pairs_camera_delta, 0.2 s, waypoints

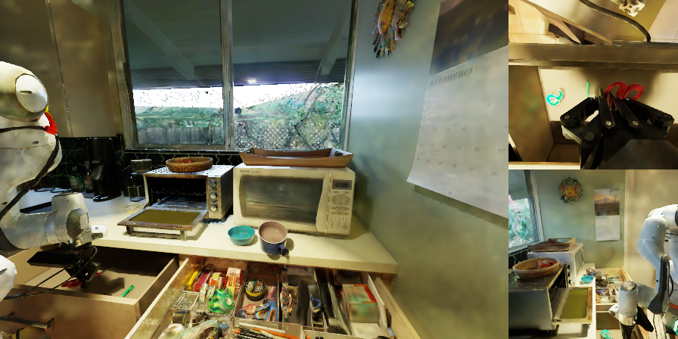R -618 420 704, 2 98 19, -99 0 13, 11. Camera 689, 0 -98 -19

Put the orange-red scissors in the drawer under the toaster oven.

position x=+3 y=+41 z=+39 rotation rx=-0.3 ry=+1.1 rz=+0.8 grip=-11
